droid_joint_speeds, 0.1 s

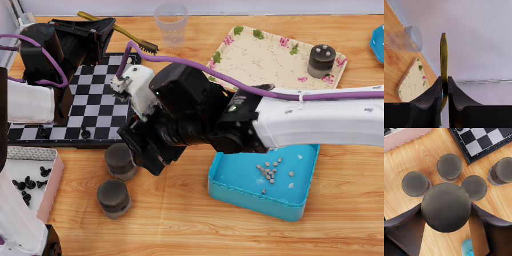R joints 66 102 74 -8 2 1, 209 145 142, 37 73 -58, 89 -45 0, 56. L joints 1 91 39 50 11 -80, 459 247 206, 98 -17 -5, 2 -17 99, 7. Camera -245 9 765, 62 8 -78, 6 -100 -5

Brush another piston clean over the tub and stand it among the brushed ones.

[-0.02, 0.25, -0.40, 0.70, -0.03, 0.00, 0.54, 0.01, 0.02, -0.01, 0.04, 0.03, -0.01, 1.00]
